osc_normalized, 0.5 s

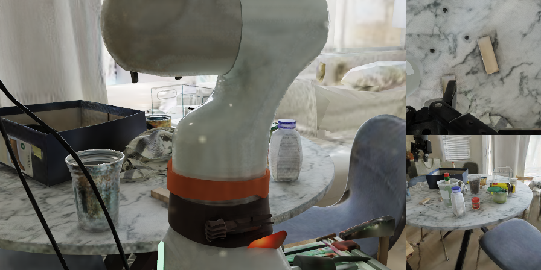R 392 -43 233, -32 -4 -95, -10 99 -1, 84. Camera -474 213 353, 90 -36 -25, -38 -93 0

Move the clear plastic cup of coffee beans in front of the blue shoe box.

[0.406, -0.281, 0.018, 0.008, -0.184, 0.310, -0.84]
